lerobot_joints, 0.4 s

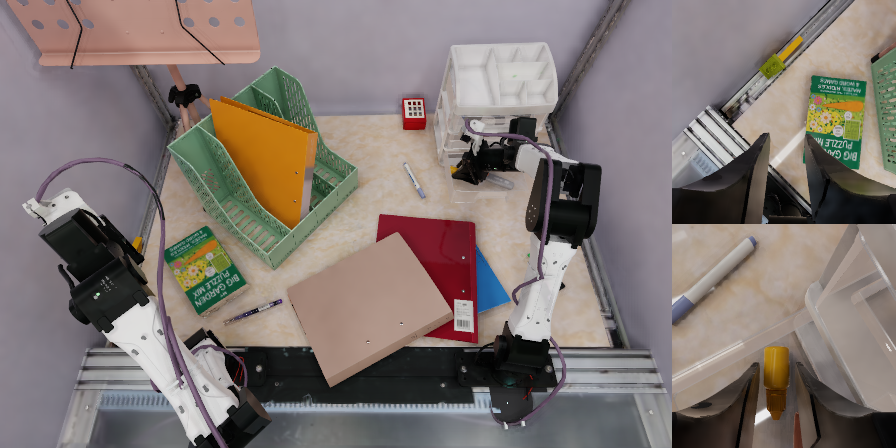R joints -9 130 92 -21 -54 -57, 513 -269 35, 43 74 -51, 88 -48 3, 33. L joints 43 41 67 -61 -2 -1, 139 440 288, 58 57 -58, 70 -71 0, 30. Camera -169 13 937, 50 4 -87, 1 -100 -4
{"right_j1.pos": -9.2, "right_j2.pos": 130.4, "right_j3.pos": 91.5, "right_j4.pos": -21.2, "right_j5.pos": -53.6, "right_j6.pos": -56.8, "right_grip.pos": 36, "left_j1.pos": 42.8, "left_j2.pos": 41.2, "left_j3.pos": 66.7, "left_j4.pos": -61.2, "left_j5.pos": -1.6, "left_j6.pos": -1.2, "left_grip.pos": 32}

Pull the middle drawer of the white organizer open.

{"right_j1.pos": -11.0, "right_j2.pos": 114.1, "right_j3.pos": 80.8, "right_j4.pos": -12.5, "right_j5.pos": -48.1, "right_j6.pos": -40.5, "right_grip.pos": 36, "left_j1.pos": 42.8, "left_j2.pos": 41.2, "left_j3.pos": 66.7, "left_j4.pos": -61.2, "left_j5.pos": -1.6, "left_j6.pos": -1.2, "left_grip.pos": 32}
